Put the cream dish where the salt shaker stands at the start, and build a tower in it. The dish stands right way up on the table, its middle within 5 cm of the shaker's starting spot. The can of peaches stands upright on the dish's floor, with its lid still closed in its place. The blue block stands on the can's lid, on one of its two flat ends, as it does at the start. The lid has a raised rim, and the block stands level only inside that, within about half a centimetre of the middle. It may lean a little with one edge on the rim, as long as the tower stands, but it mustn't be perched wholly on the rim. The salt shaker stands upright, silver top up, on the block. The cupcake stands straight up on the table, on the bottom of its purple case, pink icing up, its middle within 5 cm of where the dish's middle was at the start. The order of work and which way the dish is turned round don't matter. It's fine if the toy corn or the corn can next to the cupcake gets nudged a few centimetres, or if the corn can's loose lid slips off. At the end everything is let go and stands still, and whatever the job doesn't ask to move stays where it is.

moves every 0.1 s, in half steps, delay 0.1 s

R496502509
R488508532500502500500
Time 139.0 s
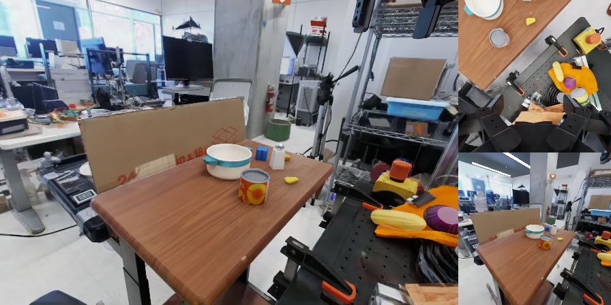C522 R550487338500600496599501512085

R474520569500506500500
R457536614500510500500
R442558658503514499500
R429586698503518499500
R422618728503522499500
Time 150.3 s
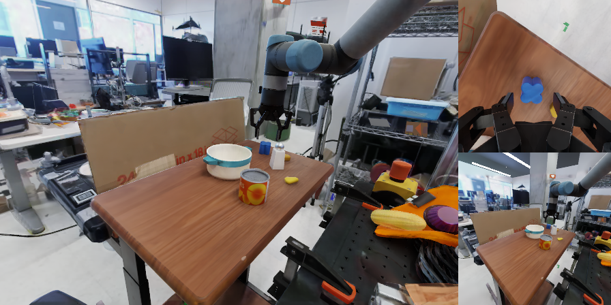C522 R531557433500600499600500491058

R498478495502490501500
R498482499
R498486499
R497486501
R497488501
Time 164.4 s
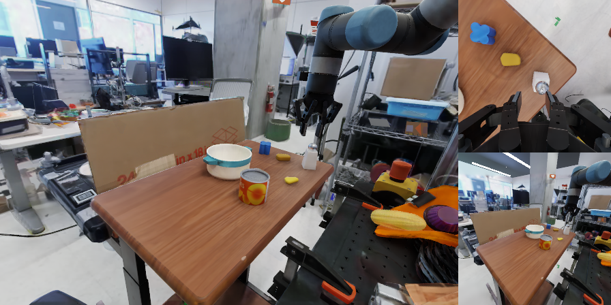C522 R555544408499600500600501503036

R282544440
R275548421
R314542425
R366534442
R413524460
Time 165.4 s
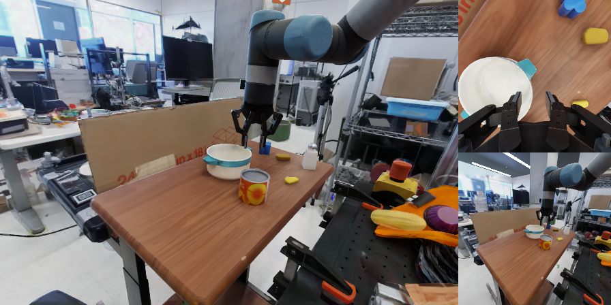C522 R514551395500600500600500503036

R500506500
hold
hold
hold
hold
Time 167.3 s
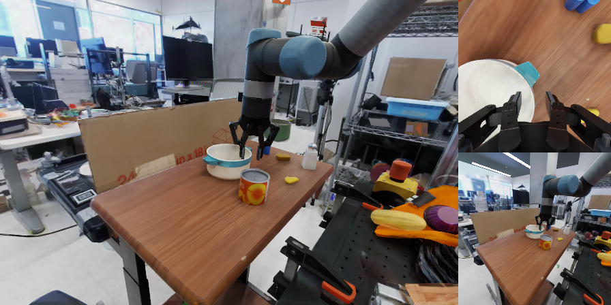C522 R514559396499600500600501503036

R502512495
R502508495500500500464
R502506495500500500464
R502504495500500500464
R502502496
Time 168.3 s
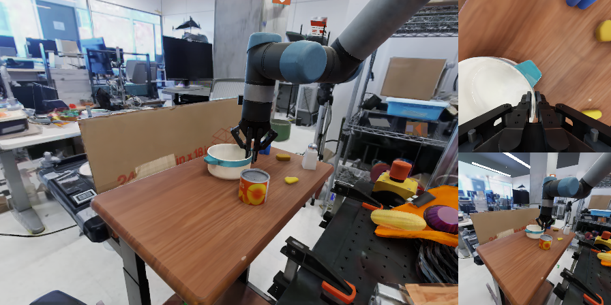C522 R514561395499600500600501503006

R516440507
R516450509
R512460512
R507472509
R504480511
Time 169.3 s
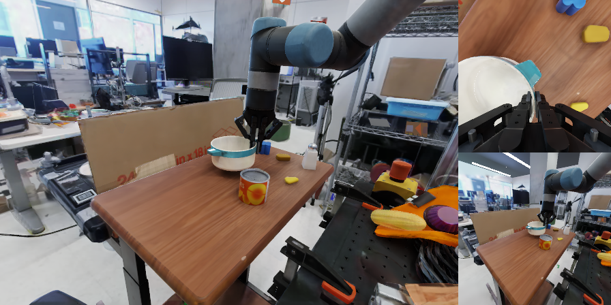C522 R516554395500600500600500504005

hold
hold
hold
hold
R533500514
R609498541
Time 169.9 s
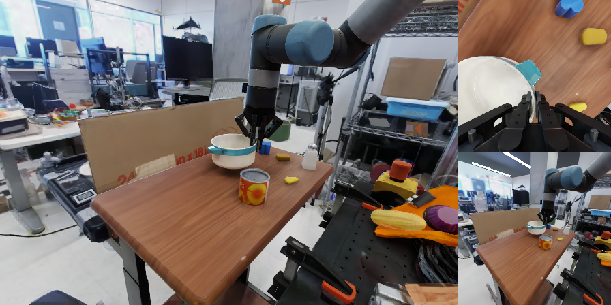C522 R516553396500600500600500503005

R682494562
R702494562
R664496545
R609498526
R561500511
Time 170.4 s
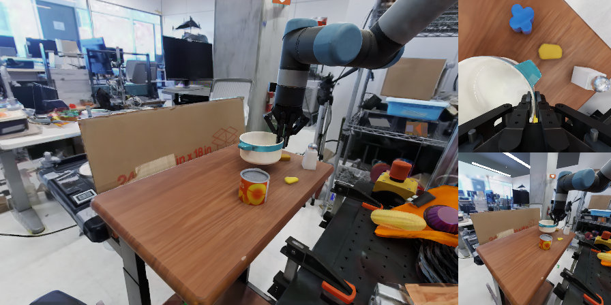C522 R538552404500600500600500503005

R530502502
R512502499
R500502496
R491502496
R488500497
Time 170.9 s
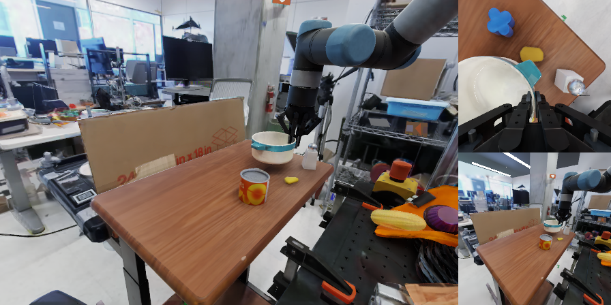C522 R545552405500600500600500503005

R488500497
R488500497
R492500499
R496500500
hold
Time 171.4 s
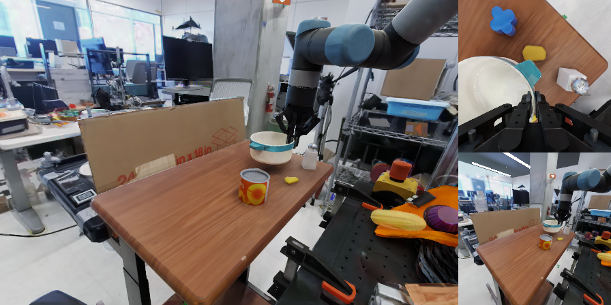C522 R544552404500600500600500503005

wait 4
R502512501
R502520501
R502528501
R502534501
R503540499
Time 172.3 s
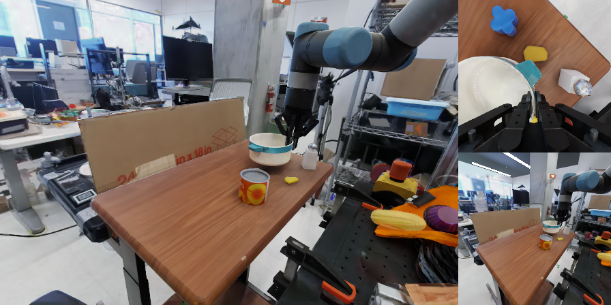C522 R543553405500600500600500504005

R503544499
R503538497
R503530497
R503522497
R503514497
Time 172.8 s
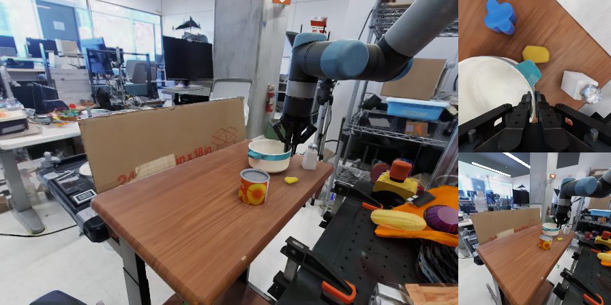C522 R543559405500600500600500504005

R503510497498502499519
R503508497498502499519
R503506497498502499519
R503504499500500500519
R503482499500500500508
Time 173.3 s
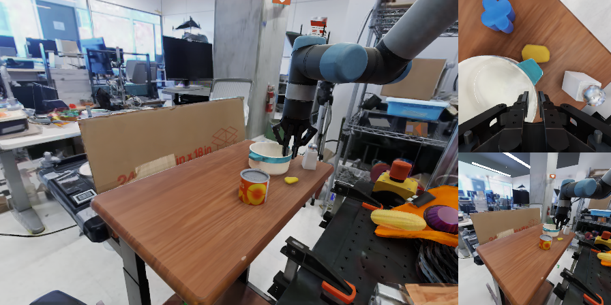C522 R543560405500600500600500503020

R501460498
R500446500
R499434502
R493432495502484501540
R487434490502468501540
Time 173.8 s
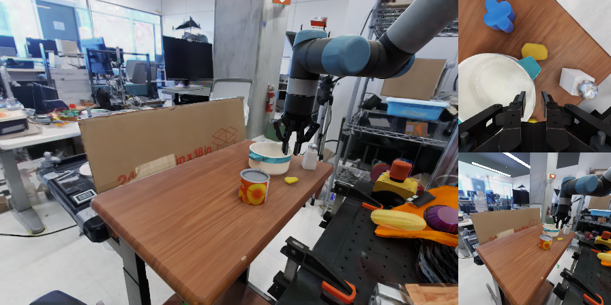C522 R544556404500600499600500503024

R489448491502468501540
R488462493502474501540
R491474496502484501540
R492482499502492501531
R493484501502496501521
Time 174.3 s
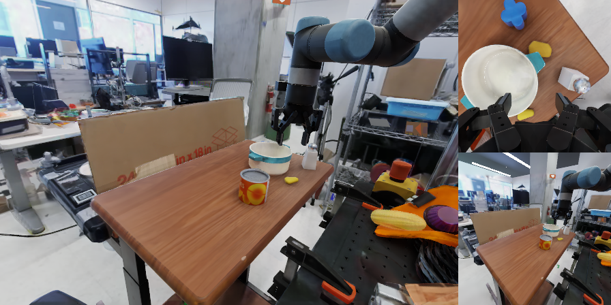C522 R543550403500600499599500515064

R495486502502498501521
R495488502502498501507
R497492503
R497496501
hold
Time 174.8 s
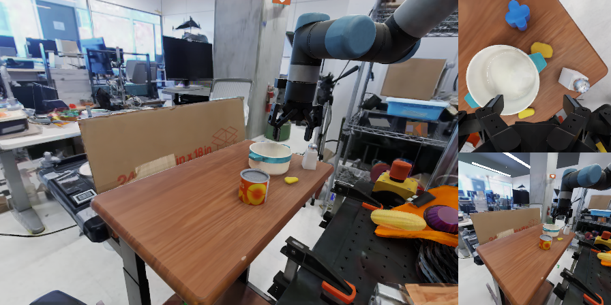C522 R542549403500600500599500517085

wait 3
R478504480500494500500
R427510422500478500500
R368516347500456500500
R328522274500438500500
R357520302500446500500
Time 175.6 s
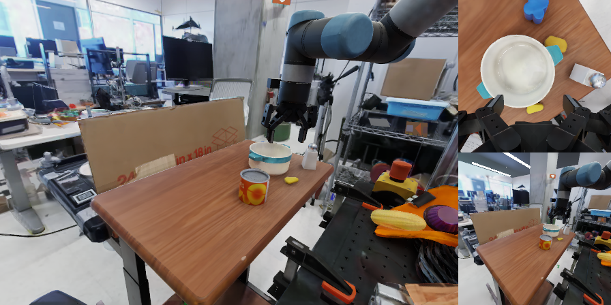C522 R534549395500600500597500525084

R366520287500444500500
R400516319500452500500
R432512366500466500500
R460508413498478499500
R480506450498488499500
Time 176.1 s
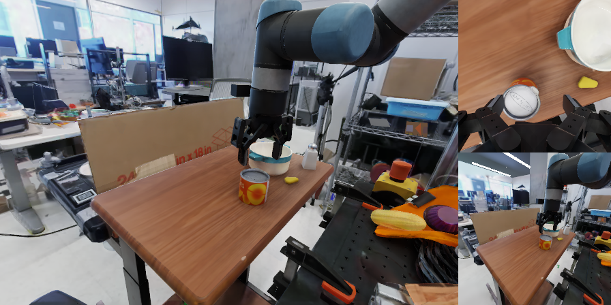C522 R515551367500600500587500550084

R492504474498494499500
R499504487
R501504492
R502504495
R503502497
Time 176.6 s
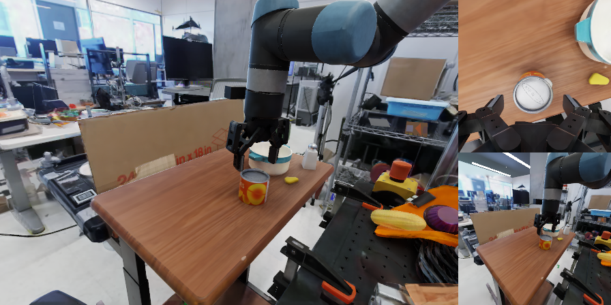C522 R513552362500600500585500553084

hold
hold
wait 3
R499506502502502501500
R499512502500504500500
R499518502500506500500
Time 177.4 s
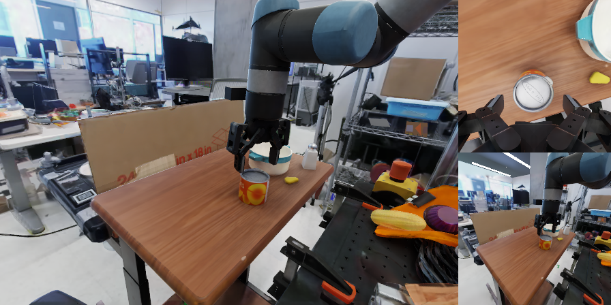C522 R513552362500600499585500553084

R500524500500508500500
R500530500500506500500
R500536500
R500540500
R500544500
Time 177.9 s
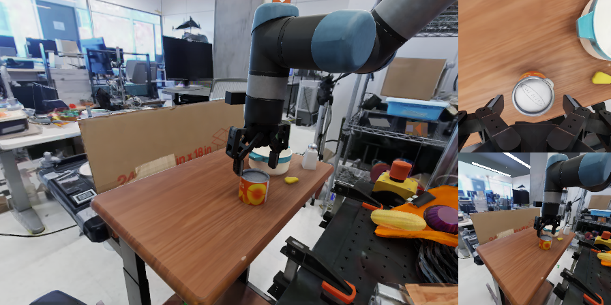C522 R513555362500600500586500551084

R501546498
R501546498
R501540498
R501532498
R501524498
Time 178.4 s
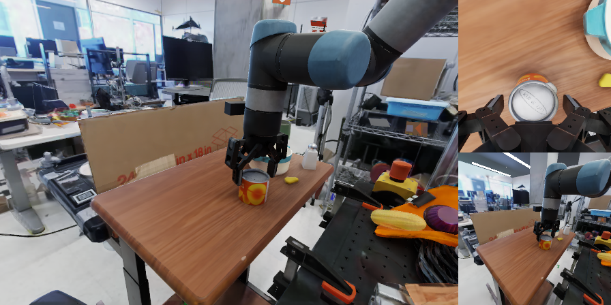C522 R513561362500600500586500551084

R501516498
R501510498498500499460
R501508498498500499460
R500506500500500500460
R500506500
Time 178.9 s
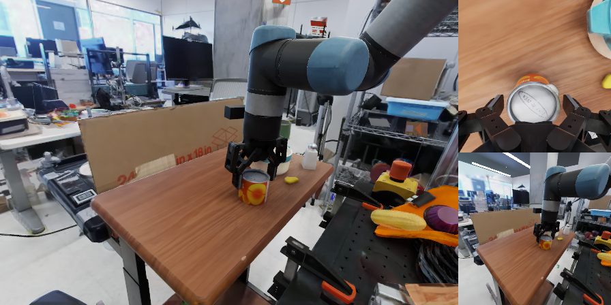C522 R513562362500600500586500551077

R500504500500502500460
R501498498500500500460
R501478498500500500460
R501460498500500500460
R509436515
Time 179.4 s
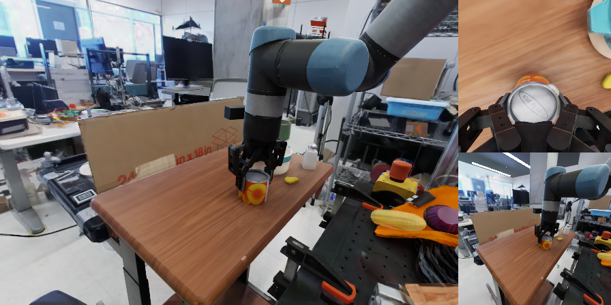C522 R513562362500600500586500550063

R513418534
R516412548
R517410556
R513424549
R511436540
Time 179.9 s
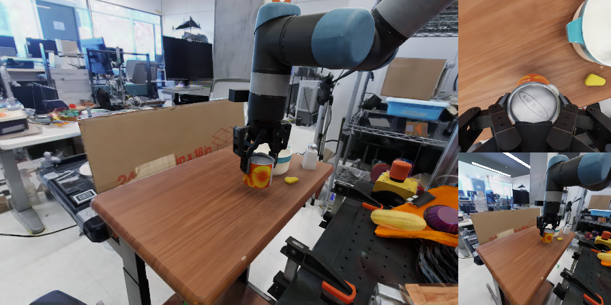C522 R515552366500600499586500551063

R507454529
R503468519
R501478513
R500484509
R499488506
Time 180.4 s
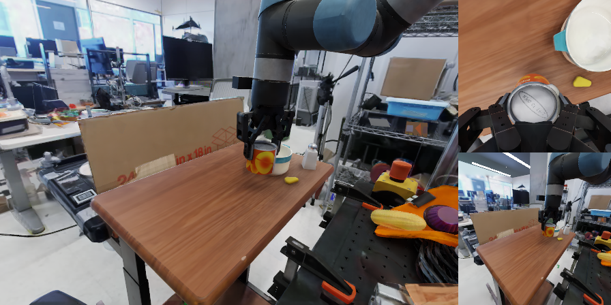C522 R517547369500600499586500551063

R499490506
R498490505
R498492504
R499496502
hold
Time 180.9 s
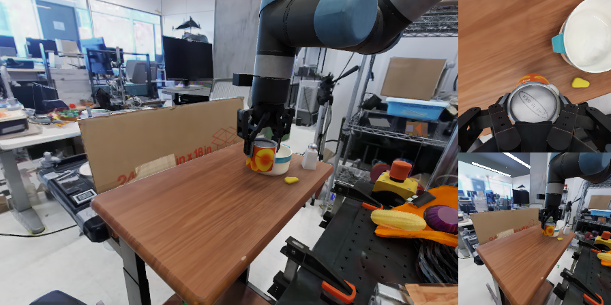C522 R516546370500600500586501550063

hold
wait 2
R509500543
R540494639
R576492730
R574494709
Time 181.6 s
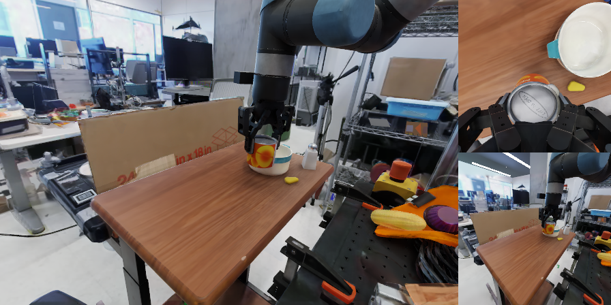C522 R518545376499600500586501551063

R582496702
R561500636
R541502586
R524504545
R513506521
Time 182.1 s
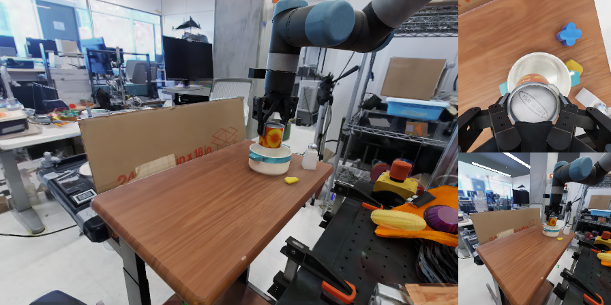C522 R528543403499600501586500550063

R506506507
R501506498
R497504492
R495502491
R495500491
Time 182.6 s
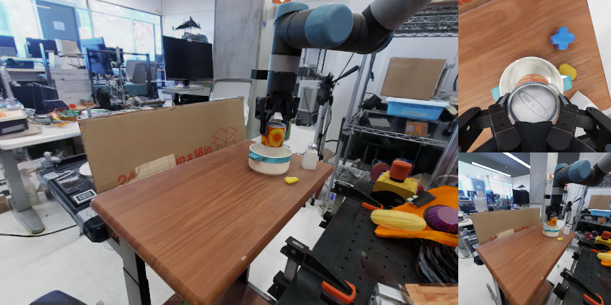C522 R529544406499600500586501550063

R495500491
R496500494
R498500495
hold
hold
R499496502
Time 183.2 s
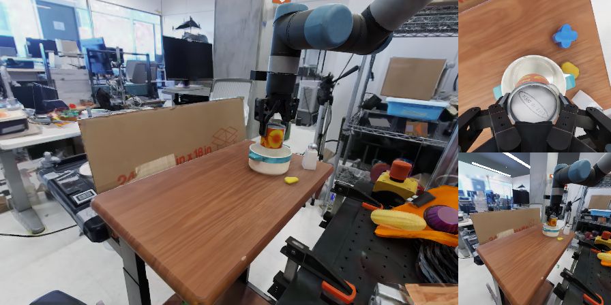C522 R529545404500600500586501550063

R499496502
R499496502
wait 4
R501506503
R499512502
R499522502
R500532500
R500540500
R501546498
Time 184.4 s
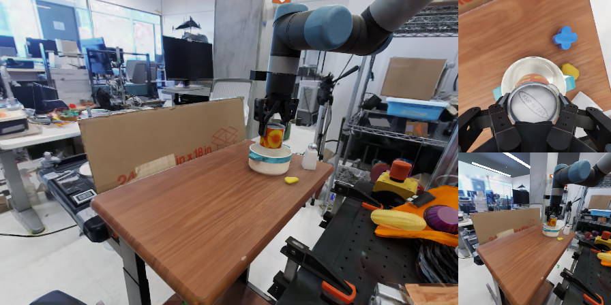C522 R529545405499600501586500550063

R502550496
R502552496
R502554495
R502554495
R502554495
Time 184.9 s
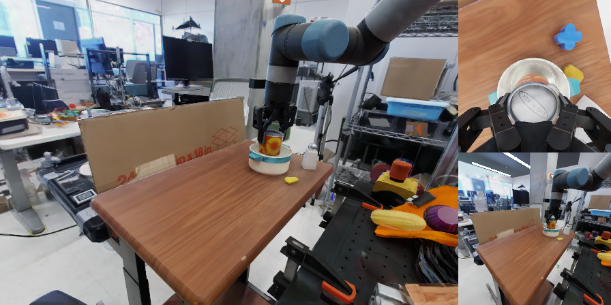C522 R528551405499600501586500550063

R502554495
R502554495
R502552495
R502544495
R502538495
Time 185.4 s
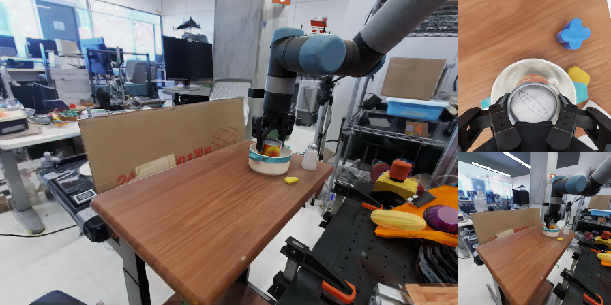C522 R528557405499600501586500550063

R502528495
R502522495
R502518495498500499514
R502516495498500499513
R502514495496500498513
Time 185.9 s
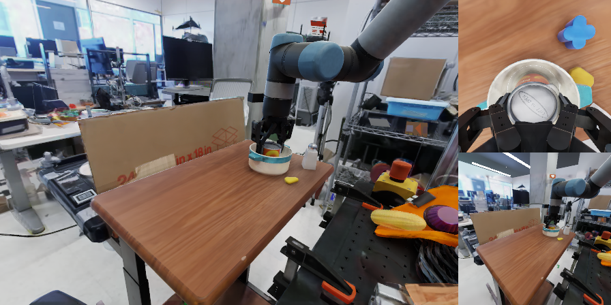C522 R528560405499600501586500550063

R502512495498500499513
R502490495498500499510
R502466496
R501442498
R500422500
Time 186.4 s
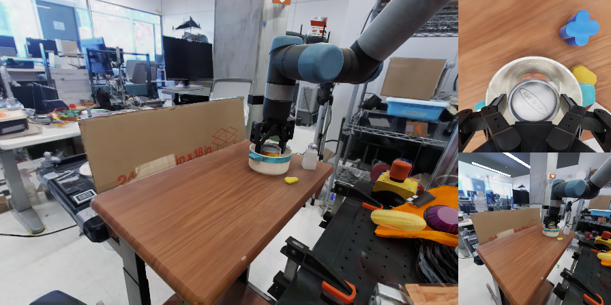C522 R529560404500600499586501550076

R499420513502516501482
R499422523502532501482
R499440523502532501482
R499456522502526501490
R502468516502516501500
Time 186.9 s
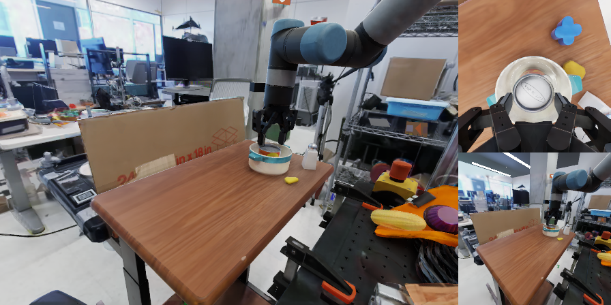C522 R529552405500600499590501543059

R501476513502508501500
R501480512
R500484509
R501490507
R501494503
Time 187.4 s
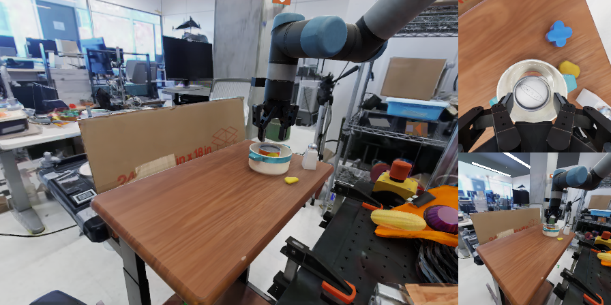C522 R529549407500600499593501538058

hold
hold
R499504497
R499504497
R499506497
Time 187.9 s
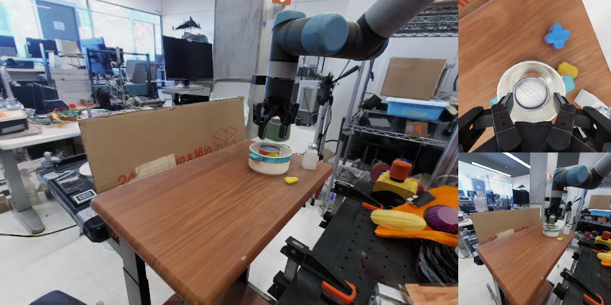C522 R529548407499600500593501538058

R499506497
R499506497
R499506497
R500504496
R499504497
R501504498
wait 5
R499500506500506500500
R499506528500518500500
R499514556500534500500
R500524590501552498500
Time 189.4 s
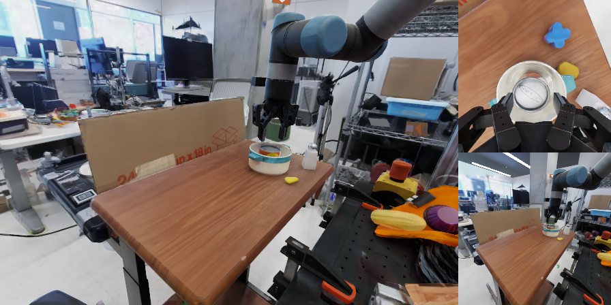C522 R529549408500600499593501536058

R503532617503568499500
R505540633503578499500
R509544635502580501500
R512542623502574501500
R511534599500558500500
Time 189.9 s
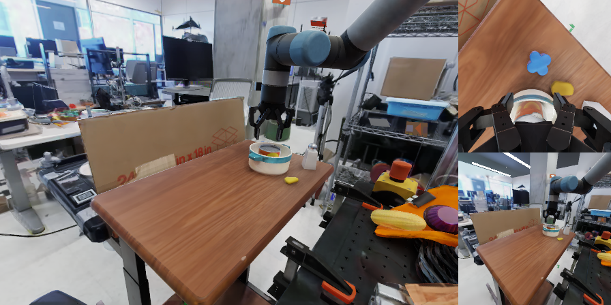C522 R529554423500600500600500503058

R510522568500540500500
R508512543500524500500
R504504526500512500500
R504500515500506500500
R504498511
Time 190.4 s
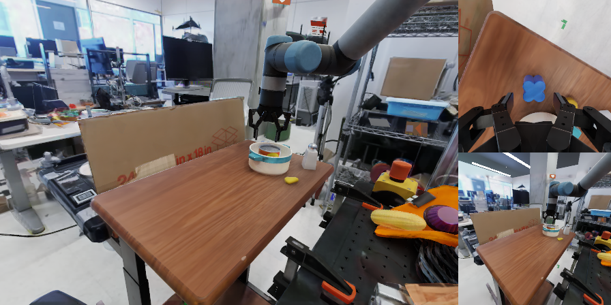C522 R530558432500600499599500483058

R503498508
R502498505
hold
hold
hold
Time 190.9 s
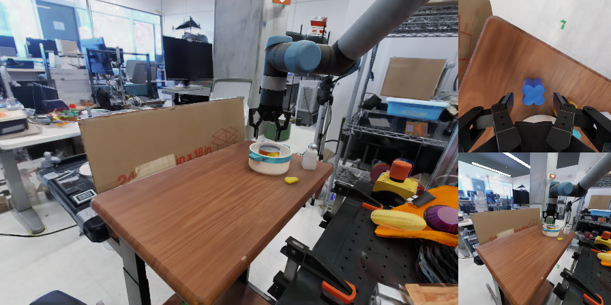C522 R530558434500600499598500481058

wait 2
R499506497
R500512500
R500518500
R500522500500498500500
R500530500
R501536498
R501542498
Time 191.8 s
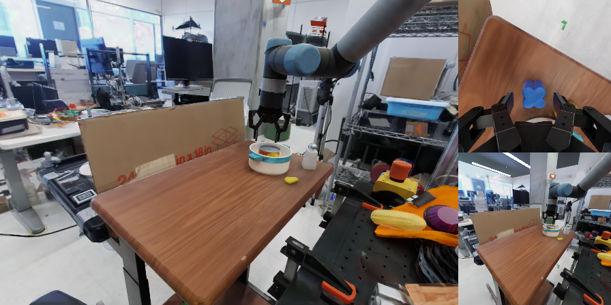C522 R530560434500600500598500482058

R501544498
R502538496
R502530496
R502522496
R502516496
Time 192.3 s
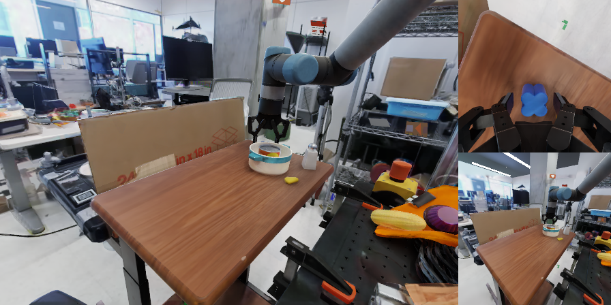C522 R530565434500600500598500483058

R502510496500500500460
R501506498500500500460
R501504498500500500460
R501504498
R502504496500500500460
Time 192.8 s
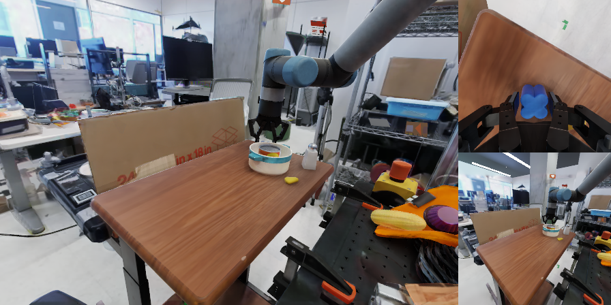C522 R530566434500600500599500483038

R502504496500500500466
R502484496500500500466
R502466496498500499466
R502440496
R501416498
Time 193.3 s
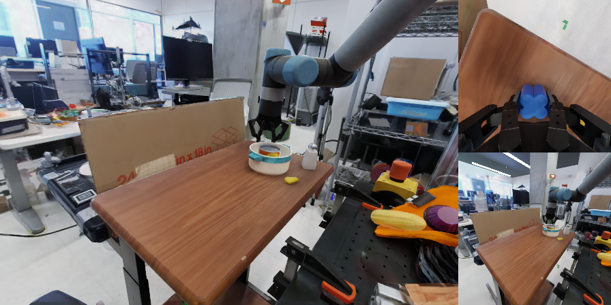C522 R530565434500600500599500483034

R499404502
R498400504
R498414504
R498428504
R498448504
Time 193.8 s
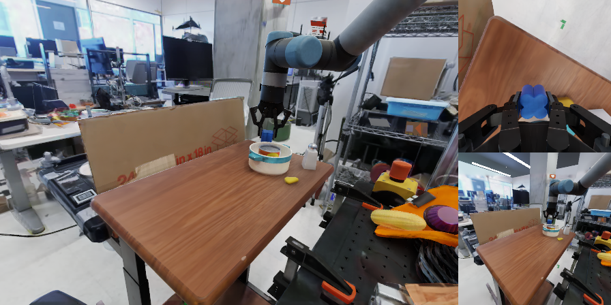C522 R530554433500600499599500483034

R498464504
R498474505
R498480505
R498484505
R498490504
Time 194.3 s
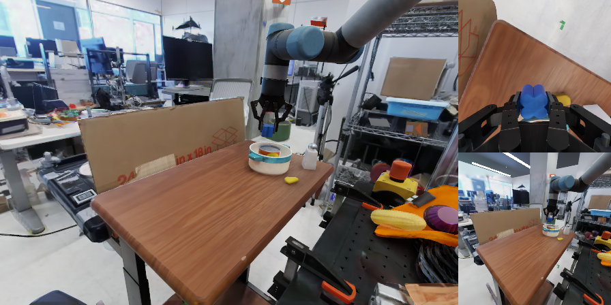C522 R530550434500600499599500483034

R499496502
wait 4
R501504498
R501504498
R501504498
R501504498
R501504498
R501504498
R501504498
hold
hold
R496500463500488500490
R489492386500464500490
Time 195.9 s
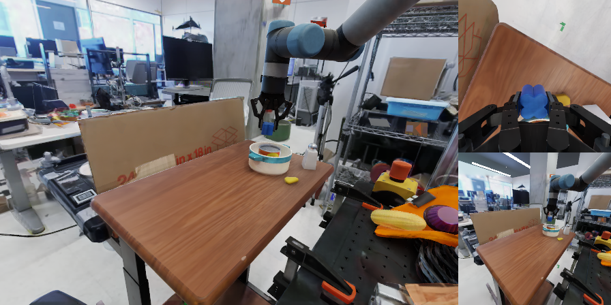C522 R530549434500600500599500483034

R485488310500440500490
R486484291502434501490
R491484330502446501490
R495488387502464501490
R497490437502480501490
